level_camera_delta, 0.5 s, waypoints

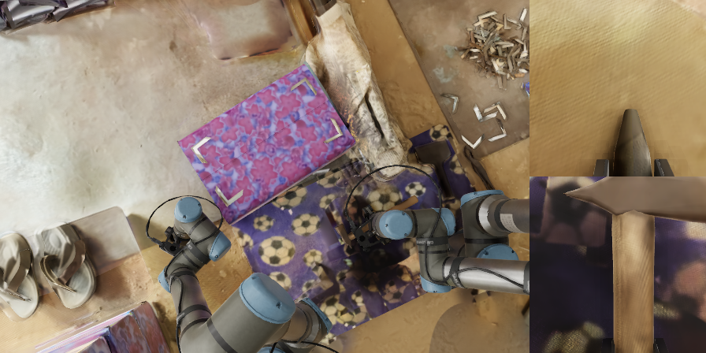R 338 1440 -55, -1 100 -4, -51 3 86, 24. L -295 1488 -139, -24 86 -45, -88 1 48, 30. Camera 1498, -1 100 7, 100 1 0

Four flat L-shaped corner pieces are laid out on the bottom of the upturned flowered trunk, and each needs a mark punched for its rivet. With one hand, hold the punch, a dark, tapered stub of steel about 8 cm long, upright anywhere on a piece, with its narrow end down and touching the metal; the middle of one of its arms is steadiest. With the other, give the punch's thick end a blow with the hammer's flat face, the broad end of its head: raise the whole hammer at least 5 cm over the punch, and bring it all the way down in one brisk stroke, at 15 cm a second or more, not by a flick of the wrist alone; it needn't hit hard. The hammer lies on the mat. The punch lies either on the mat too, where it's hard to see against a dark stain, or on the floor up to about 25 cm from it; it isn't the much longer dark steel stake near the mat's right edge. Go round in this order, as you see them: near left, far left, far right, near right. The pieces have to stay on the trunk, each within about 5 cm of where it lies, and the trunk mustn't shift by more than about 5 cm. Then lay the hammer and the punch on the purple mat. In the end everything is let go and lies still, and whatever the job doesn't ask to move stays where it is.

R500500500500500500476 L500471500500500500470
